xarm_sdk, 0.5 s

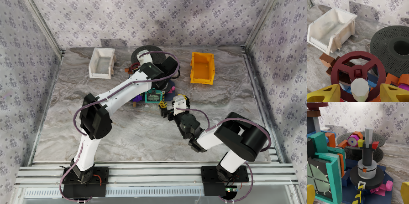R 305 -78 143, 93 35 -7, 35 -94 1, 79. L 416 58 229, 75 45 -49, 50 -87 -3, 34. Camera -161 -6 947, 49 1 -87, -1 -100 -1
right.set_servo_cartesian([304.9, -78.0, 142.8, 168.3, -85.9, 32.3])
right.set_gripper_position(723)
left.set_servo_cartesian([416.4, 58.1, 228.8, -176.2, -60.9, 26.5])
left.set_gripper_position(311)

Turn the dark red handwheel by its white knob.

right.set_servo_cartesian([304.9, -78.0, 142.9, 168.0, -85.8, 32.7])
right.set_gripper_position(727)
left.set_servo_cartesian([418.9, 59.3, 223.1, -179.0, -59.9, 28.8])
left.set_gripper_position(304)
